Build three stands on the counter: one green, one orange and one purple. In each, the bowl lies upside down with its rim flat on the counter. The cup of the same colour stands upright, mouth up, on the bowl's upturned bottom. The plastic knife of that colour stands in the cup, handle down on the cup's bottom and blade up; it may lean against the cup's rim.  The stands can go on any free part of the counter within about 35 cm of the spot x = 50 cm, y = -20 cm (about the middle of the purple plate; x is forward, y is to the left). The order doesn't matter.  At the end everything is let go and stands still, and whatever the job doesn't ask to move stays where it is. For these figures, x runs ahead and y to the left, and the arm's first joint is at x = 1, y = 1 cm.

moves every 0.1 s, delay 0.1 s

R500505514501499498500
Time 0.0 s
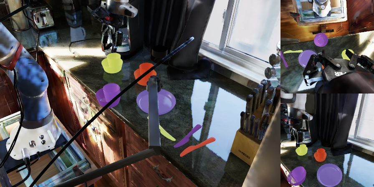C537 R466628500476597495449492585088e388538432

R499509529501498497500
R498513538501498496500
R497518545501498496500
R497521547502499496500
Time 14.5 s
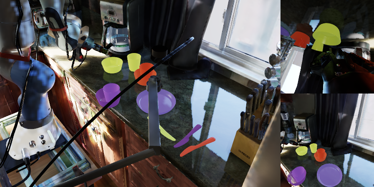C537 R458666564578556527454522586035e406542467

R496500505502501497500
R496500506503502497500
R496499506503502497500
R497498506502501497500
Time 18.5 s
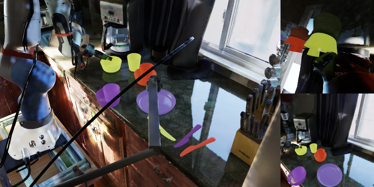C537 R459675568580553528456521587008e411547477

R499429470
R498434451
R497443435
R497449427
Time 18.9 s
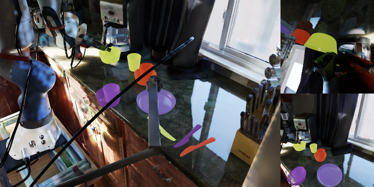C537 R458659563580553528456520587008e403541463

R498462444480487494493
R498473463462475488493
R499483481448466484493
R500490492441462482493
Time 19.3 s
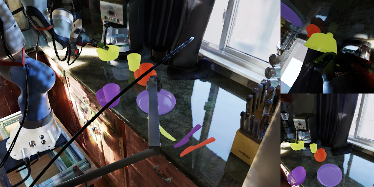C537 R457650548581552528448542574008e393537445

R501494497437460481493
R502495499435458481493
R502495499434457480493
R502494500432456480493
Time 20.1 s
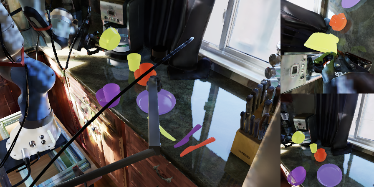C537 R457650547581552527468578447008e392537443

R501493501427452477493
R501493502426452477493
R501495488438469483493
R500496475452486488493
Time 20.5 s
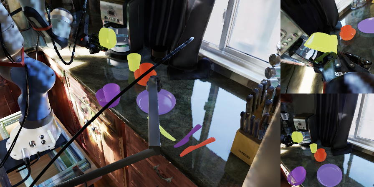C537 R457650547581552526510532406008e392537443

R499498464465502492493
R496499460475511494493
R495502459480515495493
R495504460482517496493
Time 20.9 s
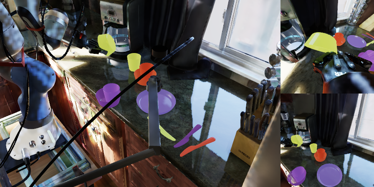C537 R457651536586550507512494401007e391537444

R496508461483518497493
R496510463483519497493
R496513466484519498493
R496515469484520498493
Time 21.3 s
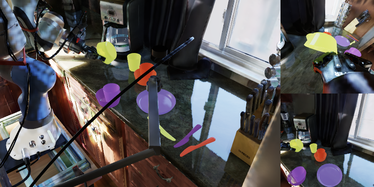C537 R457653521589543484493477403007e392538449

R496512482488514500493
R496515486490514500493
R495516488491514500493
R495516487492514500493
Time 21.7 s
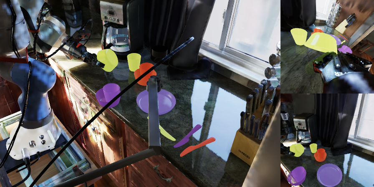C537 R457657512586537466479464409007e397539458

R495513493494511501493
R496513497495510501493
R497512500496510500493
R497511500497510500493
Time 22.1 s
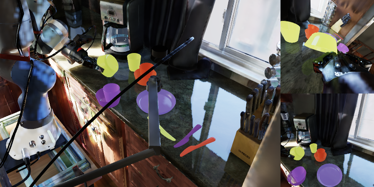C537 R456661508583532455471457414007e402542467

R498512501497510501493
R498512500497509501493
R499511500497509501493
R498511500498509500493
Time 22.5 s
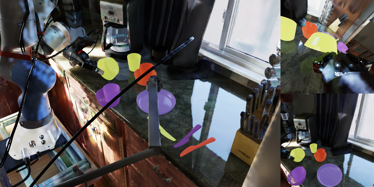C537 R456664507581530450466455418007e405544473

R498509501498508500493
R498506502499507501493
R498503503500506501493
R498501503501505501493
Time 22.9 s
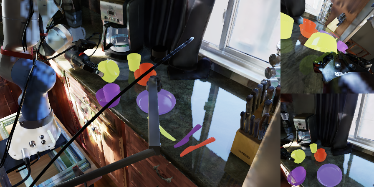C537 R456666507580528446463452420007e408547477

R498499503501505501493
R498499502501504501493
R499499502501503501493
hold
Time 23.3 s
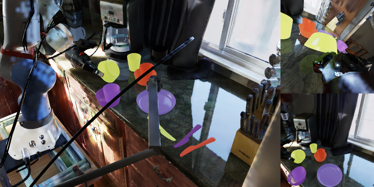C537 R456666507578528444461453421007e408547478

hold
hold
hold
hold
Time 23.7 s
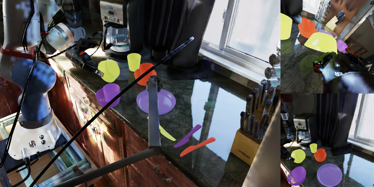C537 R456666507577529443460453421007e409548478

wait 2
R500507500495498502493
R500516500491497503493
R500515501492498503493
R501512502495498501493
R503506504497498500514
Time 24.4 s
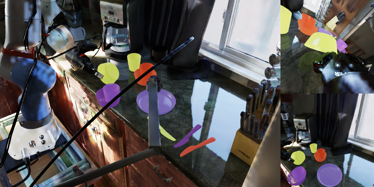C537 R455669506577528442462447424007e410549481

R504501505499498500513
R504501505500498500513
R504500504
R504500504
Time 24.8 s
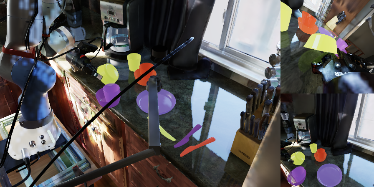C537 R455670507577527442462446425020e410550482

R503501503
R502501501
hold
hold
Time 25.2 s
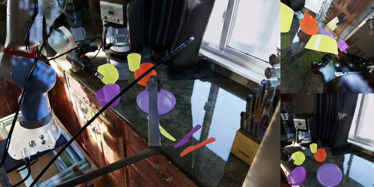C537 R456670507578527443463446424021e411550482

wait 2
R499507500506502499500
R499512501512503499500
R498517501518505498500
R498519500521506497500
R498518497522508497500
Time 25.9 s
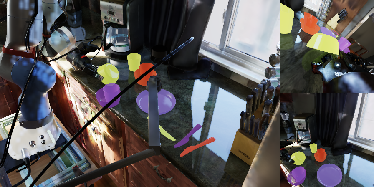C537 R455674509576533444460456420021e411550482

R499517495523509497500
R498514495523509497500
R498510495523510497500
R497507495523510497500
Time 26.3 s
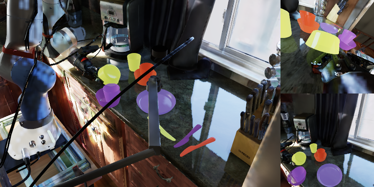C537 R455679510573541446454471416021e412550482

R497505495523511498500
R496504494523511498500
R495504493523512498500
R492502494517510499500
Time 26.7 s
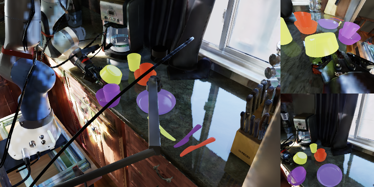C537 R455683511570551450446492416021e411548478

R488501496511507499500
R483499500506505500500
R479499503504504500500
R473497509505504503500
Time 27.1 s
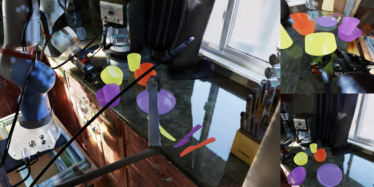C537 R454683512568554451443497418021e411547476

R469494514507504505500
R471479514510504510500
R476464512513503514500
R488453511517507512511
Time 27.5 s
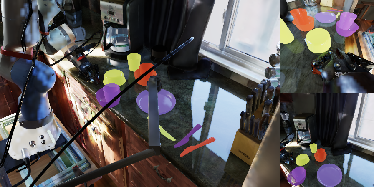C537 R446683516564561453442498419021e408546474

R499446508521511507511
R509449506522514504520
R514455505522516503511
R518461507522518504522
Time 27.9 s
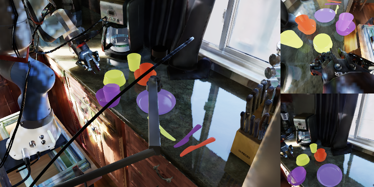C537 R447667523553575461433509427042e400539459

R521466509521519504512
R523469512521520505522
R525471516520521505514
R527475520519521506523
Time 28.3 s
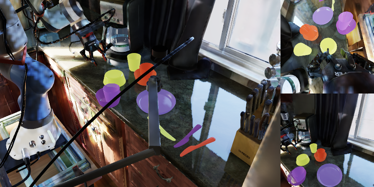C537 R453659526545583467422519441058e397538451

R529478522519522506516
R530484524518523506520
R532488526518523507511
R532495528517524507510
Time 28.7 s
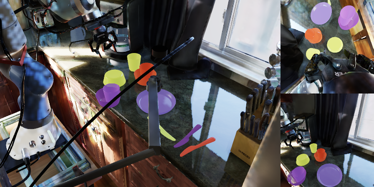C537 R464650533534591476410524464088e399538450

R533500530516525508500
R534507531515526509500
R535511532515526510500
R535517532514526510500
